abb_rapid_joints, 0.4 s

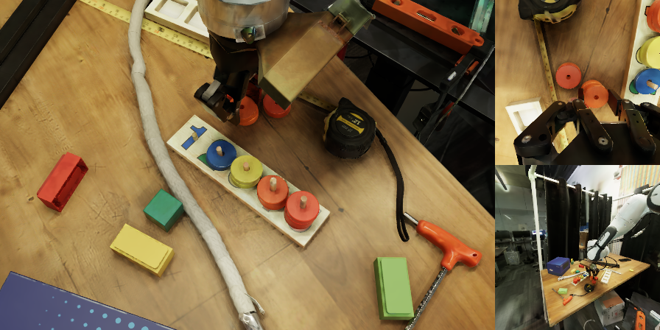R joints 4 10 -8 -137 1 148 83, 504 -35 24, 0 1 -100, 100 4 0, 35. Camera 763 201 546, -34 -30 -89, -66 75 0
MoveAbsJ [4.1,9.6,-7.9,-137.1,1.2,147.6,83.1], vmax, fine, tool0;
g_MoveTo 35.4;

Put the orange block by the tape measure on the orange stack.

MoveAbsJ [4.5,6.2,-8.2,-136.4,-0.3,143.2,84.3], vmax, fine, tool0;
g_MoveTo 24.6;
